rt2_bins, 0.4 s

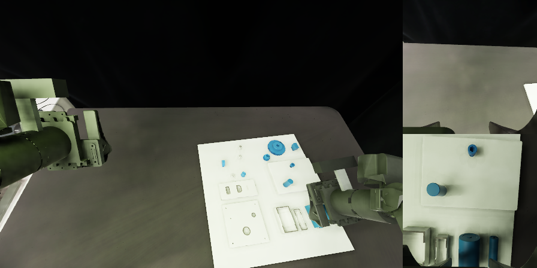R 201 -324 47, 29 3 -96, 12 -99 1, 53. L 333 245 234, 74 -1 -67, -1 -100 0, 72. Camera 142 13 564, 56 -3 -83, -5 -100 0

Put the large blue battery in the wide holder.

0 130 128 121 128 128 128 68 128 128 128 128 128 128 6
